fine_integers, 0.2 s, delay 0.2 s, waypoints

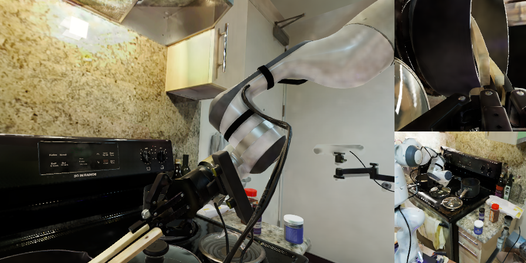R 582 260 200, 39 82 -42, 36 29 89, 8. Camera 343 525 360, 46 -89 3, -89 -46 5
58161,26008,20048,8075,24107,16073,843

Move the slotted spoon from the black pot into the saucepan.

58161,26008,22048,8088,24125,16109,0
